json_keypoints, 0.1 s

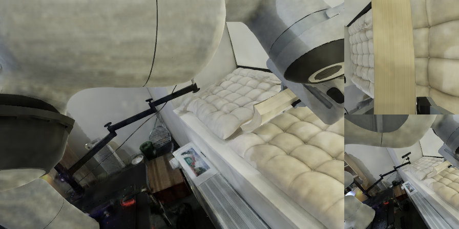R 699 18 158, -12 64 -76, 12 -75 -65, 29. Camera 413 -374 445, -2 90 -43, 91 -17 -39
{"arm": {"points": [712.9, -59.2, 248.5, 696.0, 36.3, 173.7, 701.8, -0.4, 141.6]}}

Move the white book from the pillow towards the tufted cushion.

{"arm": {"points": [709.3, -67.3, 243.3, 691.7, 21.5, 163.9, 694.5, 7.4, 150.0]}}
